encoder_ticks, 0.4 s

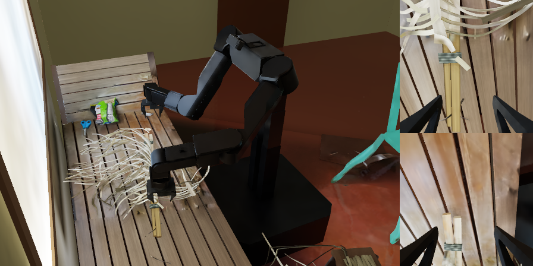R joints -42 -10 -69 -79 41 -44 88, 467 -419 114, 0 0 -100, -97 26 0, 72. L joints 64 -26 -67 46 -10 -81 -5, 641 252 151, -4 -14 -99, -97 25 0, 63. Torso joints 140. Base. Camera 939 1312 1216, -33 -76 -56, -92 40 0
1567,1937,1263,1152,2514,1542,3051,72,2779,1747,1280,2569,1932,1126,1993,63,140,0,0,2048

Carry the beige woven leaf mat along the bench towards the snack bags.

1567,1937,1263,1152,2514,1542,3051,72,2779,1747,1280,2569,1932,1126,1993,63,140,19,8,2052
